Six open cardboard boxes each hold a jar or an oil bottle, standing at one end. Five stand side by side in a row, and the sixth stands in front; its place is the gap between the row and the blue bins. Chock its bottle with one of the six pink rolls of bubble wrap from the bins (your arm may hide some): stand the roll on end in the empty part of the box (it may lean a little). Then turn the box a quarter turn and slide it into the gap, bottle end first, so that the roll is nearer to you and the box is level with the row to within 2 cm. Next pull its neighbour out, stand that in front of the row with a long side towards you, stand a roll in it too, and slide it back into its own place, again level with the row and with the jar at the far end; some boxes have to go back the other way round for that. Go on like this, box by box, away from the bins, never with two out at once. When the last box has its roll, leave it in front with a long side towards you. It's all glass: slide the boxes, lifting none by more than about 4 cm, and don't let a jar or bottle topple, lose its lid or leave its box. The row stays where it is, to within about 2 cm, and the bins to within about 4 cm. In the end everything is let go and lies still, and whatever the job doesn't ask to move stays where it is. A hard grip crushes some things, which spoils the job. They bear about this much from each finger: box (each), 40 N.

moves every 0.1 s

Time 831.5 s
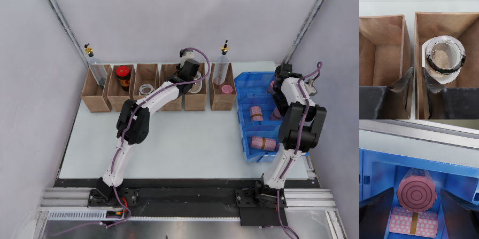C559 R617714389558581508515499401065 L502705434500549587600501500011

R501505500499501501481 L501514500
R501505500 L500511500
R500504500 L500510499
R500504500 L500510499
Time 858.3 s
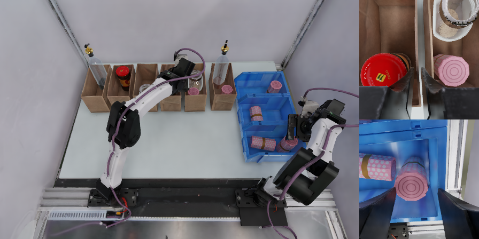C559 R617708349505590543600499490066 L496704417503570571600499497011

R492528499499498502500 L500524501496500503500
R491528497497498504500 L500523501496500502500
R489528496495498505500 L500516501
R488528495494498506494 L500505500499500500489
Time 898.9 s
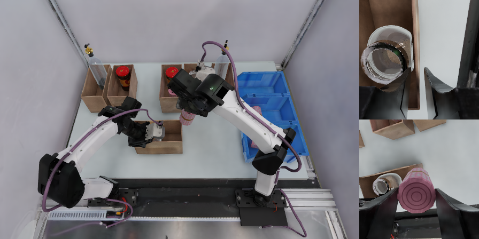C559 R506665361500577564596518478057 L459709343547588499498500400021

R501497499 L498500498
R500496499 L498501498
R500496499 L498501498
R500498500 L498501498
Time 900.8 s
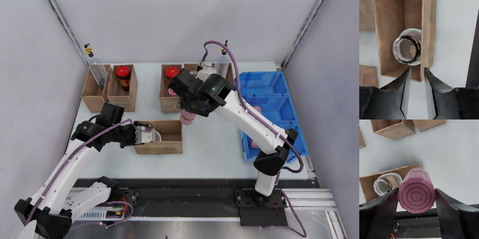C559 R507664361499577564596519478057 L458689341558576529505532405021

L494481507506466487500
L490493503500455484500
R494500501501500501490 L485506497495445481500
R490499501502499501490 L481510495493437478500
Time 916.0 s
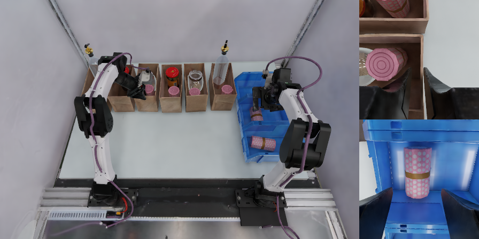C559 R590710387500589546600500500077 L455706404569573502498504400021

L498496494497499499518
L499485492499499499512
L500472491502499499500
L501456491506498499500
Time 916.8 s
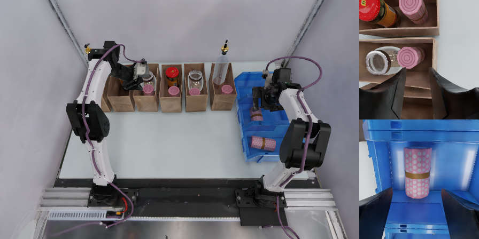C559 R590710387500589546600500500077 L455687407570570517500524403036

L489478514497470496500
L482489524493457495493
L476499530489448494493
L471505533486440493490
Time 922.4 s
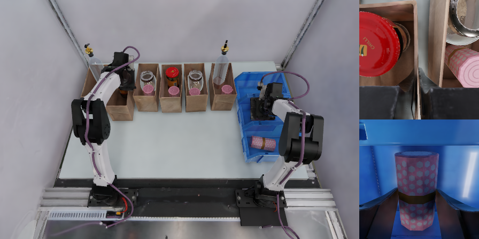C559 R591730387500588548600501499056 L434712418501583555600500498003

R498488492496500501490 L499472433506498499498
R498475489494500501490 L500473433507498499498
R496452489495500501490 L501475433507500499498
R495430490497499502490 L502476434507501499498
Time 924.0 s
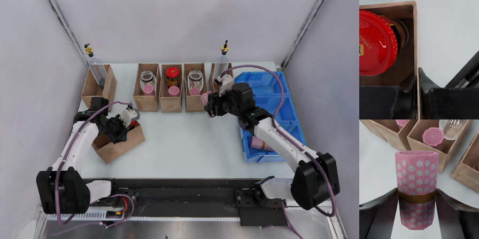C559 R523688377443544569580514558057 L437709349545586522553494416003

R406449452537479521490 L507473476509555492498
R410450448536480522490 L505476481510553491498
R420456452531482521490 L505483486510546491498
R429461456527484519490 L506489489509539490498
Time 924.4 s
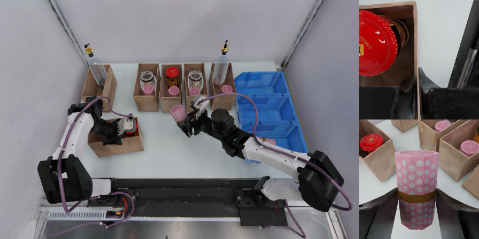C559 R495685358421519558560508579057 L434708343551586501511495401003

R447470469521489514490 L509493493507528490498
R461479477516492510490 L510495497506519490498
R480480488512496507490 L511495499505511491498
R490481495509498506490 L511495499504506491498
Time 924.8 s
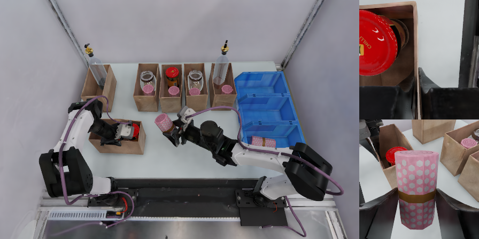C559 R483686350415510551552503585057 L433710343552585494493498400003

R496481499507499505490 L512494497502503491519
R497483499506500504490 L513493494500502491519
R498485498506500503490 L512493493499501491516
R498485498505499503490 L511494492498500493500
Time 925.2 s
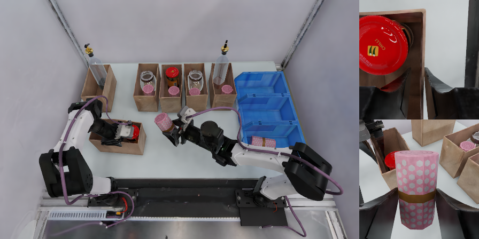C559 R483685351415508552552503585057 L434710345554584496491502400021

R497485498505499503490 L509494491497500494500
R497485498505499503490 L508495490497500494500
R497486498505499503490 L508495490497500495500
R498487498504499503490 L506496491497500496500
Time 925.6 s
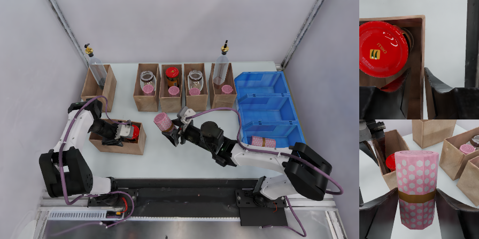C559 R482683350414506551551501586057 L436709344557582496491502400021

R499490499503500502490 L503497492497500498500
R500492500 L501499493
R501494500 L500500496
R501495500 L499501498
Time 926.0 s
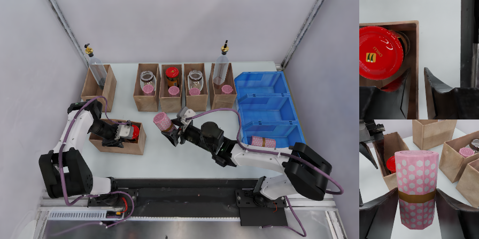C559 R482683350414505551551500586057 L437708342559581494490500400021

R501495500
R501495500 L498501500
R500497500 L498501500
L499501500
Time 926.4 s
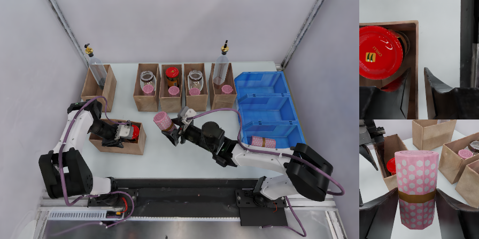C559 R482681350414503552552500586057 L437708342559581495491500400021

hold
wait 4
L499494501505500502500
L499486501510500502500
L499470502521499504500
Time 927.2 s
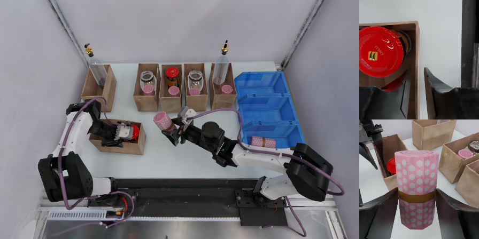C559 R482681350414503552552500586057 L437706342558581499491506401021

L499458503529499505500
L499451504533498505500
L497448506533496505500
L500454509521490502505
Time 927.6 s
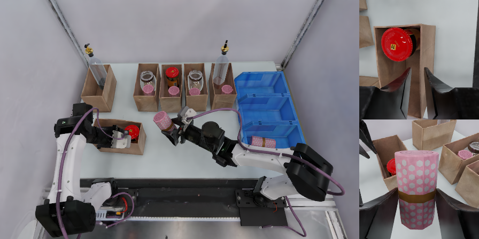C559 R482681350414503552552500586057 L437692340555580526491536407021

L503456514512485500505
R500502500 L514456519498476494514
L522457522487469490511
L533455524475461485524
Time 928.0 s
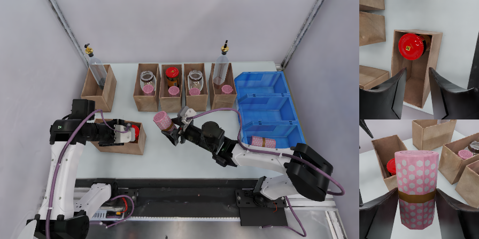C559 R482681350414503552552500586057 L443679341554578533506535407037

L539455525467456482517
L545456526462453480527
L547459522458452479517
L548466521457453479524
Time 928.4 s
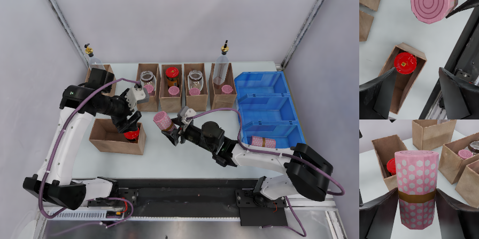C559 R482681350414503552552500586057 L457668349556580524543496410068

L549467519459454480513
L546477518464460482515
L544484517468466483507
L533492514477476487505
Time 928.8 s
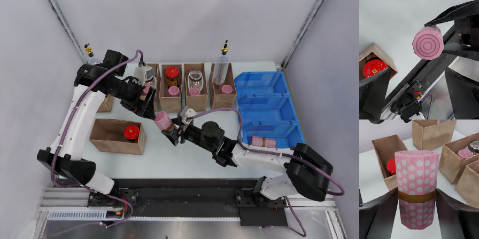C559 R482681350414503552552500586057 L469663354558579517569462439085

L525495512485484490500
L517493510494491493500
L514491509499495494500
L511490509502498495500
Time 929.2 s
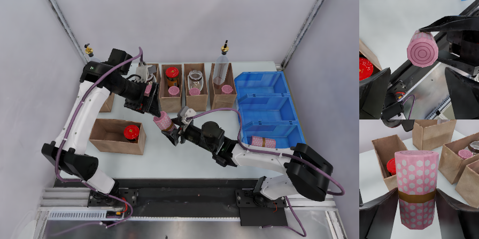C559 R482681350414503552552500586057 L471664355559579513574453452085

L510491510503499495500
L510491511504499496500
L509491511504500496500
L508492510505500496500
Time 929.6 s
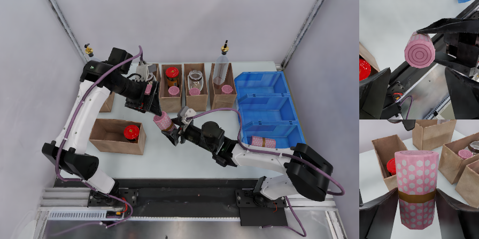C559 R482681350414503552552500586057 L473663355561578514574451453085

L506495509504500497500
L504497506503500498500
L502499503
hold
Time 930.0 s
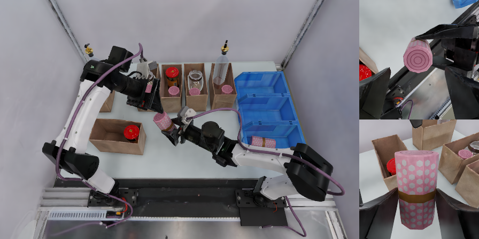C559 R482681350414503552552500586057 L474662357563576516572451451085

hold
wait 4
L503503502501499500500
L506505505503499500500
L512514504504498500500
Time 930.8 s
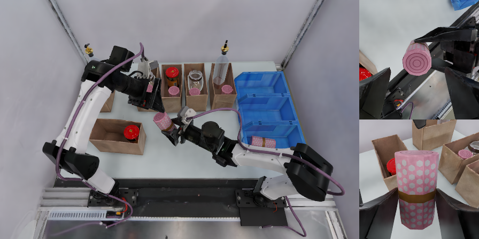C559 R482681350414503552552500586057 L476662358563575517572451450085

L515522501504498500500
L514528497503498501500
L512526496503498501500
L507521497503497501500
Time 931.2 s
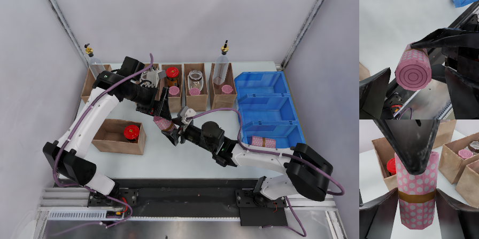C559 R482681350414503552552500586057 L481671355564576514571450450085

L503517497502497502500
L499510499502497502500
L496504501503498502500
L495502501503498502460
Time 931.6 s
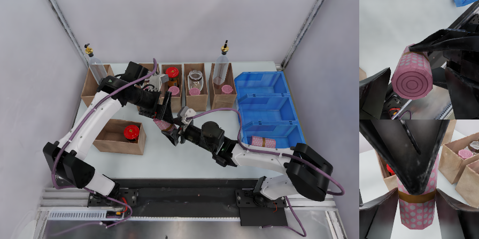C559 R482681350414503552552500586057 L483674354564576514571449451080

L494502501502498503460
L494502501502498503470
L498500497501499500491
L498499497501499500491
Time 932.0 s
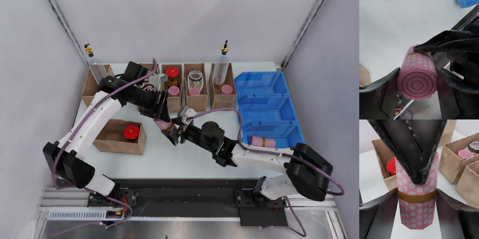C559 R482681350414503552552500586057 L482675355562577516572452451054

L498500497501499500491
L499499498
L499499498
R501501502
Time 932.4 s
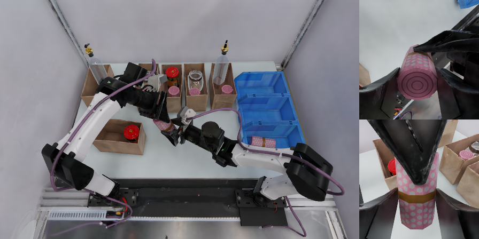C559 R482681349414503551551500586057 L481675354562577517573452452054

R501501502
R501500502499501500522
R502500502499501500522 L499499498500501501490
R505501500499501500519 L496494498
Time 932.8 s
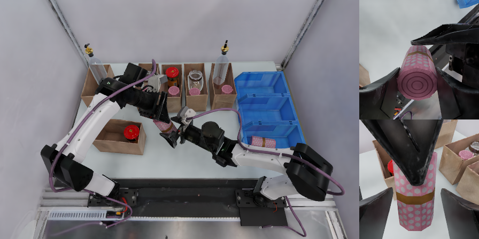C559 R482681350414503551551500586076 L482674353562577517573452451054

R508502496 L492490499498501502490
R517505490 L480484502498499504490
R526509484 L472477506499497506490
R533512480 L451483512500491512490
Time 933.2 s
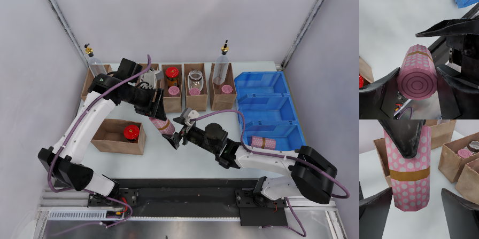C559 R486681348414502552552500586077 L478667354561577520574454451054

R533514479499499498500 L435491514500486517490
R525511484 L414503516502479524490
R518510489498499497500 L400508518505473528490
R511512493498499497500 L393513516507471529490
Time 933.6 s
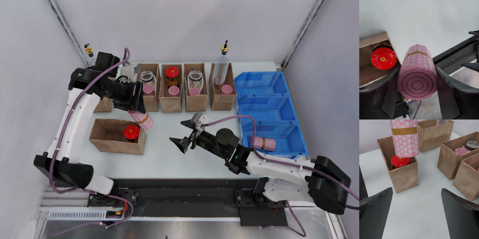C559 R492679344414500552552500586077 L455666360541584534590469468054

R507515495498499497500 L391514513509470530490
R506517496498499496500 L404521509506474526490
R506516496498499497500 L418524511504477523490
R506515496498499497500 L442524511502484517490
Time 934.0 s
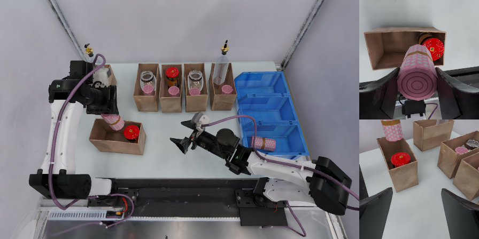C559 R492679343414501552552500586077 L429672360511588546599491493054

R506514496498499497500 L458523508500489512490
R505511497 L474514506500494508490
R503505498 L483506506501497505490
L488501507501498504490
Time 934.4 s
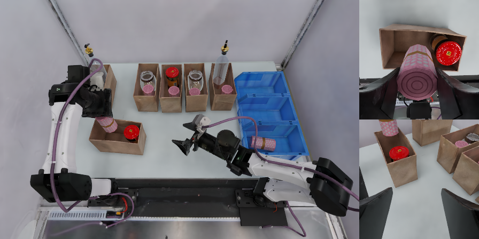C559 R494682343415503552552500585077 L423676360504589546600496499054

L490501506501499504490
L490501505500499504490
L490502504500499504490
L491502504500499503490
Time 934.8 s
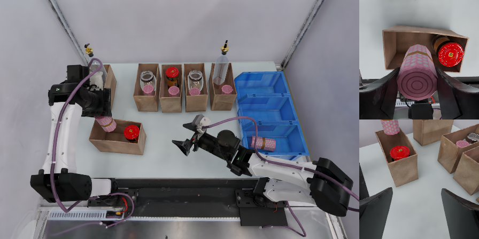C559 R494683343414504551551500586077 L422676361502589546600498499054

L494502503
L497502503
L499502502
L500502501
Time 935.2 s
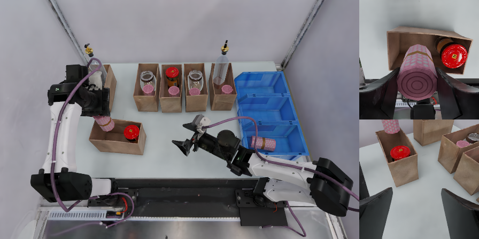C559 R494683343414504551551500586077 L420676362500589547600500500054

hold
hold
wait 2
L500503505503499500490
L499506510506499500490
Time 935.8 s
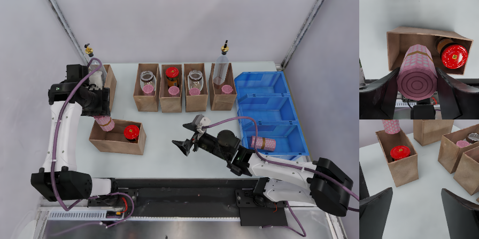C559 R494683343414504551551500586077 L420677362500588547600500500054

L498518512507499500490
L497527512508499500490
L498538510508499500490
L499546511509500500490
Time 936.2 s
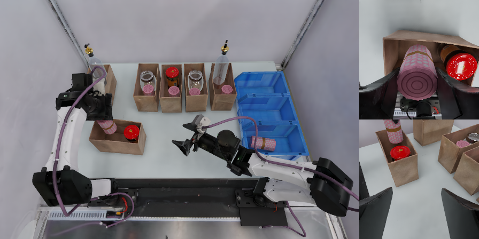C559 R494683343414504551551500586077 L419689363500588547600500501054

L500549510508500500490
L500548510507500500490
L501541510506500500490
L501536509506500500490
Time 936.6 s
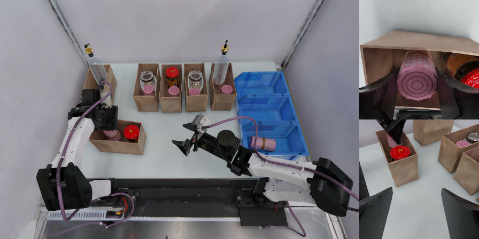C559 R494683343414504551551500586077 L420707362500588547600500501054

L501528507505500500490
L501524504504500500490
L501516503503500500490
L501513501502500499490
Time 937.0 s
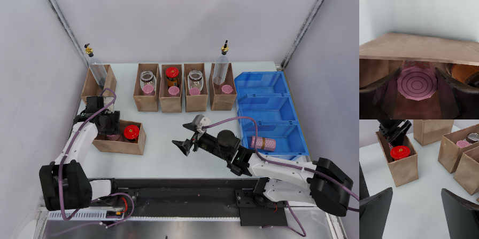C559 R494683343414504551551500586077 L420715362499588548600500501054

L501507501
L501505500500500499490
L502502499500501499514
L502502498499501499508
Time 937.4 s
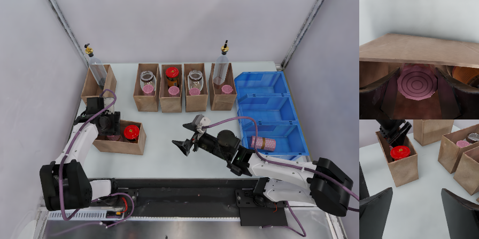C559 R494683343414504551551500586077 L419716362499588548600500501059

L502498497499501499507
L502494495498501499500
L503481494497502499500
L504468493497503499500
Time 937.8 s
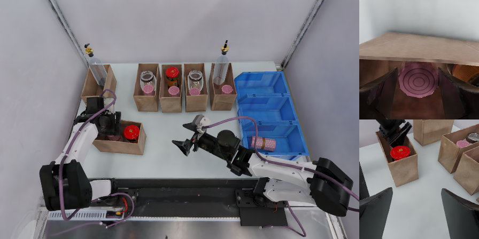C559 R494683343414504551551500586077 L419714362499588547600500501062

L507453496499510499500
L510446496500517499500
L515450494501530499500
L518454493502540499500
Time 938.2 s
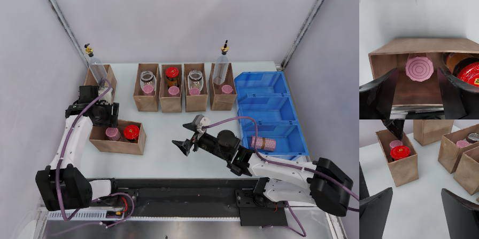C559 R494683343414504551551500586077 L420699365505586551599502486062

L521466493503551499487
L523474494503558500487
L525484496504562500483
L526491497504563500491
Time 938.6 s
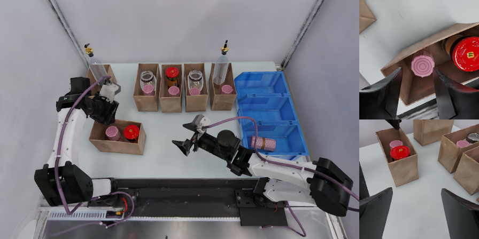C559 R494683343414504551551500586077 L423691367527584546580507441045

L526498497505563500489
L525502498506563500494
L525509497506562499493
L524513497505560498500
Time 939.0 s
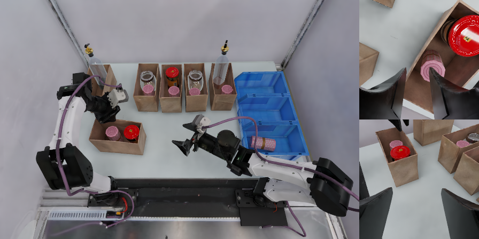C559 R494683343414504551551500586077 L427694369545585528536512407035

L522514496504553497495
L521511496502546496500
L519506494501533495500
L518502494499523495500
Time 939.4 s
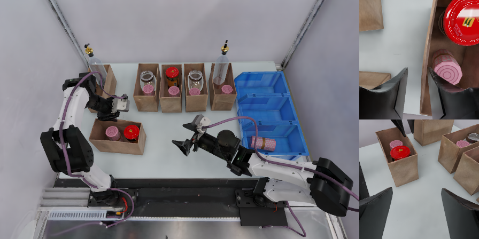C559 R494683343414504551551500586077 L428700372551585511497515401031

L516497491498514494500
L516494490497509494500
L515494489497505494500
L514494489496503494500
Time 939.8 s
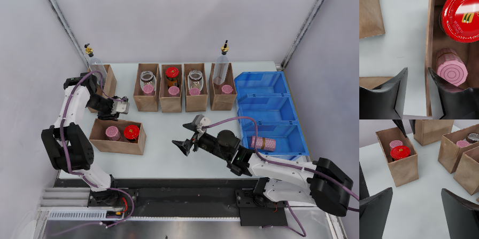C559 R494683343414504551551500586077 L428701372552585509489517402031

L514494489496503494500
L514494489495502494500
L513494490496502494500
L509496492496501496500
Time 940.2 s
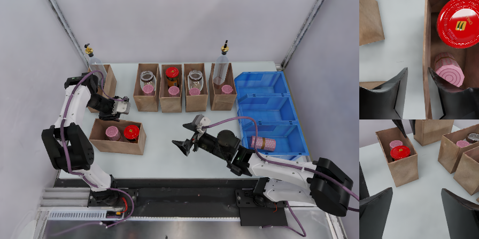C559 R494683343414504551551500586077 L431699371555583507487516402031

L505498494497500497500
L502499497
hold
hold
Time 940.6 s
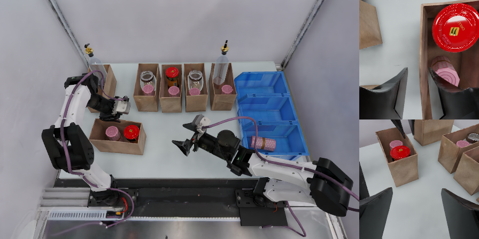C559 R494683343414504551551500586077 L432699369557582504487514402031

L498501501
L498501501
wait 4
R506508497499497496500 L499509500497499500500
R512516494497495491500 L499518499494499500500
R528522491495491485500 L499531499489499499500
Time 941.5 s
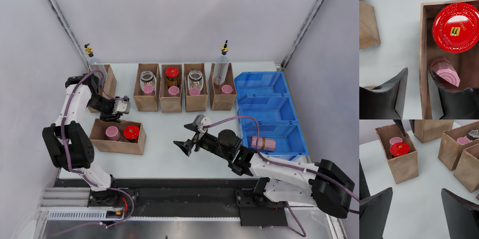C559 R496684342414507550550500586077 L432701370557582502487511401031

R540526489494489481500 L499540498486499498500
R556528488494486478500 L499533497488500499493
R565530485493484476500 L500521495492500499493
R570530485493482475495 L500508495497500500490
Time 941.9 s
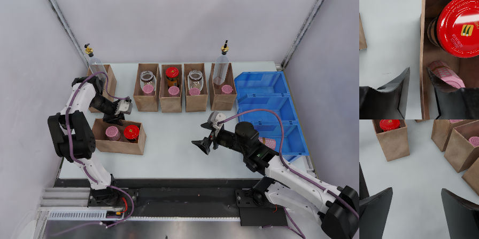C559 R515688344415523547547496588077 L432709370559581493487501401024

R569525485494481475495 L500503495499499500494
R566517486496481477495 L500503495499500500490
R564513486498481479500 L500503495499500500493
R564517487498481479500 L500503496500500501491
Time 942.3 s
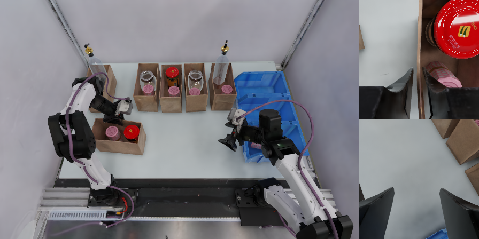C559 R541692348421543544543487589072 L432710369559581492487499401013

R563522490498482479500 L500501498501500501495
R563526492497482480500 L499499499501499501488
R564526494498482480500 L499497500501499501491
R565524497499483481500 L499494501
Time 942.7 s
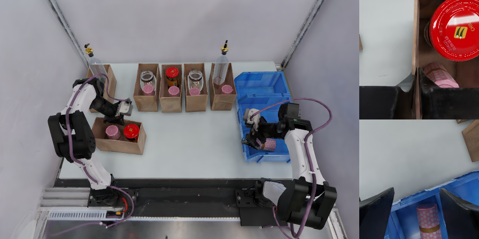C559 R564702350430562536534485593072 L433711369559580492487499401003

R565523501499484480500 L499491500500498500500
R558521501499486482500 L497487503500493500500
R551518502498489485500 L495484505500489500500
R536512499498492490500 L491480511501480499498
